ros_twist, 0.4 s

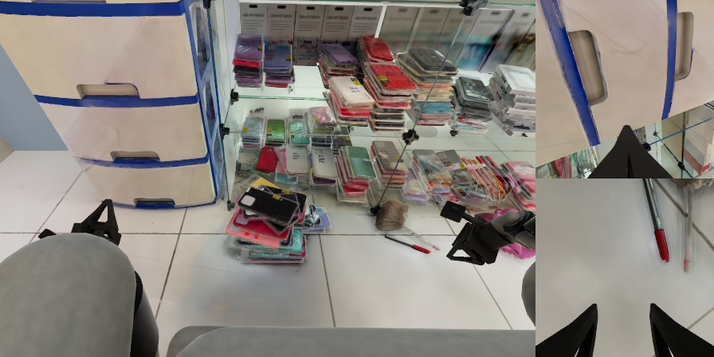R 426 -429 115, 20 22 -96, 74 -67 0, 42. L 477 440 217, 94 -1 34, -34 -14 93, 0. Base. Camera 67 58 713, 72 -1 -70, 1 -100 2

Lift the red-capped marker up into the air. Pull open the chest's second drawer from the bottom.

right_twist: {linear: {x: 0.000, y: 0.000, z: 0.000}, angular: {x: 0.00, y: 0.00, z: 0.00}}
right_gripper: {position: 0.042}
left_twist: {linear: {x: 0.000, y: 0.000, z: 0.000}, angular: {x: 0.00, y: 0.00, z: 0.00}}
left_gripper: {position: 0.000}
cmd_vel: {linear: {x: 0.050, y: -0.002}, angular: {z: 0.001}}
